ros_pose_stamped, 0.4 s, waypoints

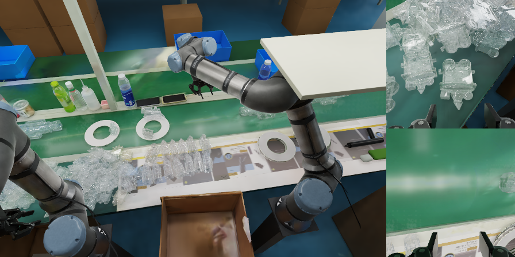R 610 -161 205, -24 -34 -91, 9 -94 33, 52. L 142 655 55, 44 -50 -74, -75 -66 0, 60. Camera -221 47 960, 63 -10 -77, -16 -99 0
right_pose: {position: {x: 0.6103, y: -0.1608, z: 0.2047}, orientation: {x: 0.977, y: 0.022, z: -0.128, w: 0.171}}
right_gripper: {position: 0.0521}
left_pose: {position: {x: 0.1420, y: 0.6554, z: 0.0553}, orientation: {x: 0.850, y: -0.386, z: 0.325, w: 0.149}}
left_gripper: {position: 0.0598}

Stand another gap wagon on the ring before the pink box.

right_pose: {position: {x: 0.6105, y: -0.1607, z: 0.2047}, orientation: {x: 0.977, y: 0.022, z: -0.128, w: 0.172}}
left_pose: {position: {x: 0.1626, y: 0.6319, z: 0.0201}, orientation: {x: 0.851, y: -0.385, z: 0.326, w: 0.148}}
left_gripper: {position: 0.0599}
